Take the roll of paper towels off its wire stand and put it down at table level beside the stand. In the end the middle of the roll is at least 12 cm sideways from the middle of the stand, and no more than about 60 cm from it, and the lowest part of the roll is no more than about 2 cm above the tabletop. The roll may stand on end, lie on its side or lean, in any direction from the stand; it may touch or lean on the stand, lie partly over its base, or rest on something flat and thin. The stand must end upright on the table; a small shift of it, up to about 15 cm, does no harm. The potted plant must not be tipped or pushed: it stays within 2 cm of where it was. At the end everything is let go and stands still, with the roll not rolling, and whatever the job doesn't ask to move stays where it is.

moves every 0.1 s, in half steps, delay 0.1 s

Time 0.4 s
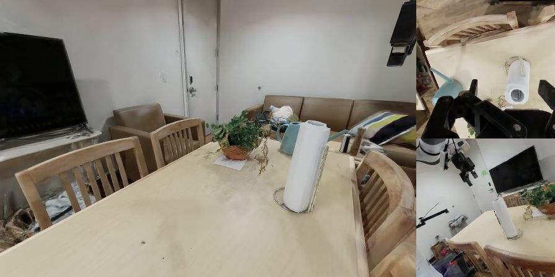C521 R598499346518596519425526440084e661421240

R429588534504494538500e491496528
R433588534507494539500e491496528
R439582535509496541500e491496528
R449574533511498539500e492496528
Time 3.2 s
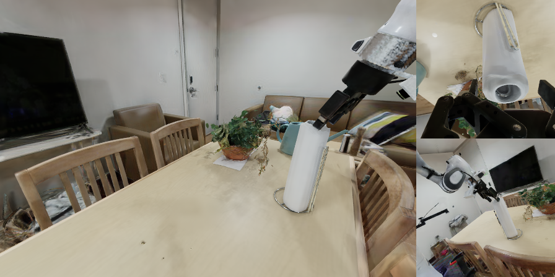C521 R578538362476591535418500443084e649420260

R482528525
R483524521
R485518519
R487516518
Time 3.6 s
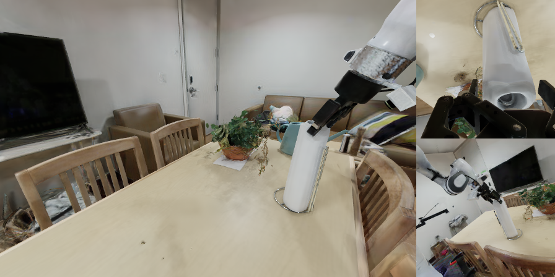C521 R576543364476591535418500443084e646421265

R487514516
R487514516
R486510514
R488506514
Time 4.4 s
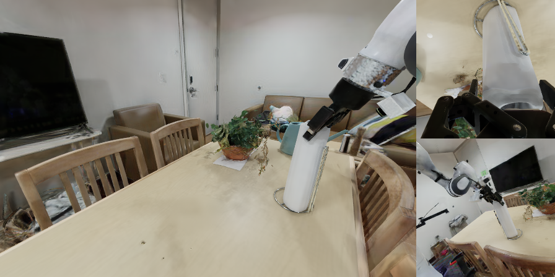C521 R575547366476591535418500443084e643422269

R493496507
R497498505
hold
hold
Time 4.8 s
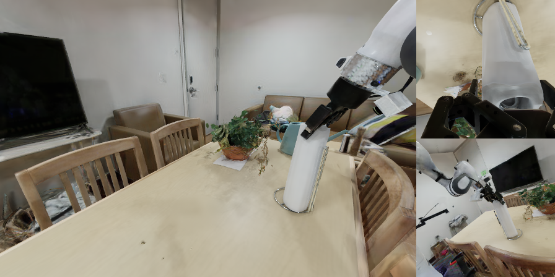C521 R574546367476590535418500443084e643422269

hold
hold
hold
R502500498500500498460
R501498496500500498460
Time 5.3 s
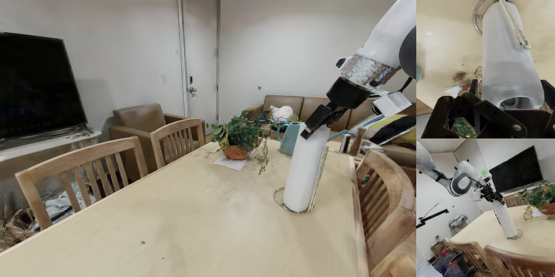C521 R574546367476590535418500443083e642422270

R501496496500500500460
R501496496500500500460
R505500493500500498460
R505498493500500498460
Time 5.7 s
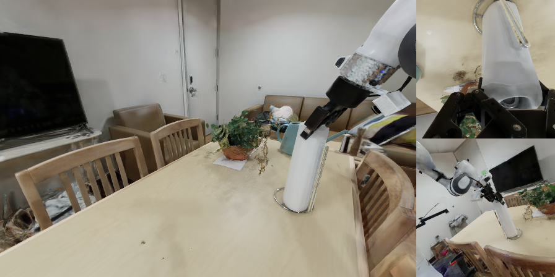C521 R574546368476590535418500443065e642422270

R505484493500500498460
R505468493
R505438493
R504410497
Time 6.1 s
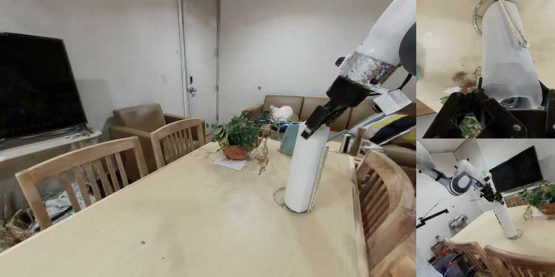C521 R574545367476591534418500442065e643422268

R504378497
R506358497
R507348495
R509344494
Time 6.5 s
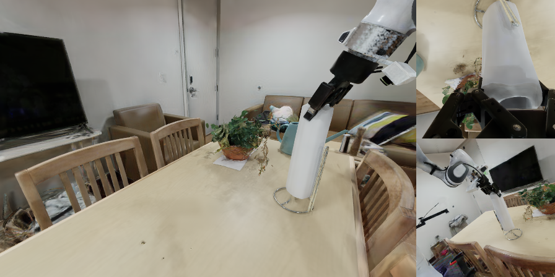C521 R573529367476591533419500442065e649420261

R509346494
R510350496
R508352499
R508356501
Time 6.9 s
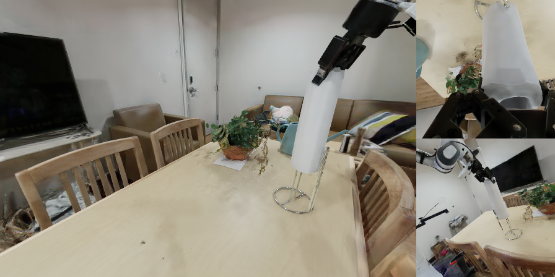C521 R573506366475591533419499441065e656420251

R507356503
R505356505
R505356507502506498490
R503356508502506498490
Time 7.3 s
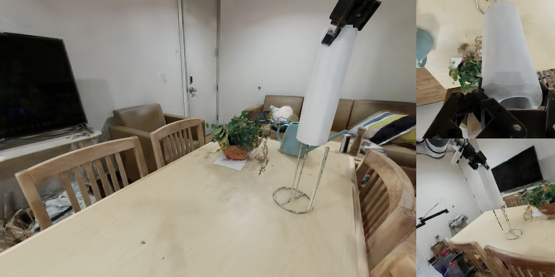C521 R574484366474591533420499441065e660420246

R504400510502506498490
R502442510502506498490
R502480510502506498490
R502498512502506498490
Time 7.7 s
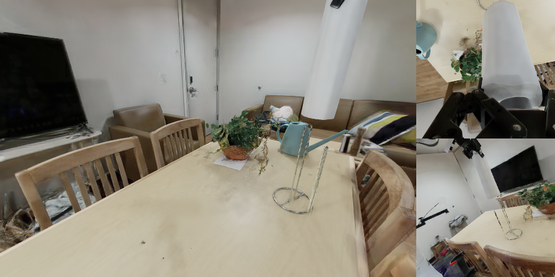C521 R574469365474591533420499440065e660420245

R500502512502506498490
R500502512502506498490
R500500512502506498490
R499498508
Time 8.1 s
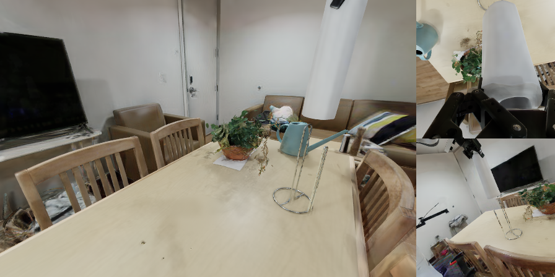C521 R574469366475591533419499441065e660420246

R499496506
R498496502
hold
hold
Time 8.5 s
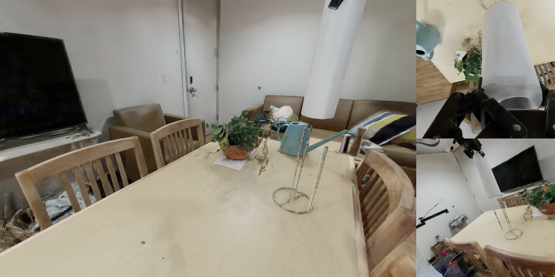C521 R574469367476591534418500443065e660420246

hold
hold
hold
hold
hold
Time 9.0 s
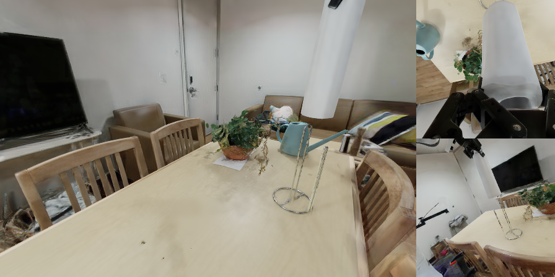C521 R574469367476591534418500443065e659420246

hold
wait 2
R476502480500494500490
R453504461500490500490
R432510447500486500490
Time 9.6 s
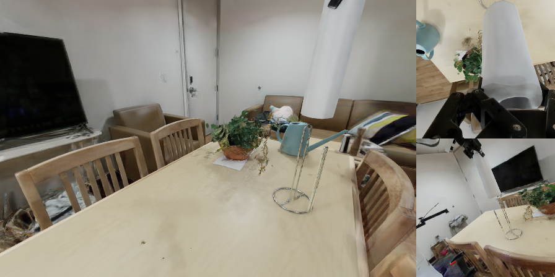C521 R573469366476591534419501442065e659420246

R422516436498484502490
R420522434498484502490
R441520449499488504490
R441528451499488504490
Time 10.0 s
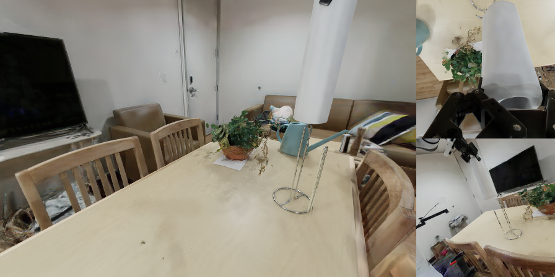C521 R563470358475591533423502436065e658420246

R441538451499486506490
R432546447499484506490
R444540455497488507490
R446550456497486507490
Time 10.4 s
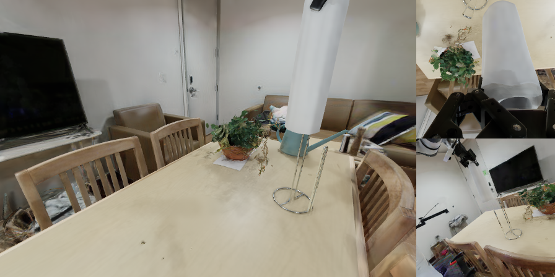C521 R554475351474591532428503431065e658420246

R448558458497486507490
R446570454497484507490
R457560461497486507490
R464568466497486507490
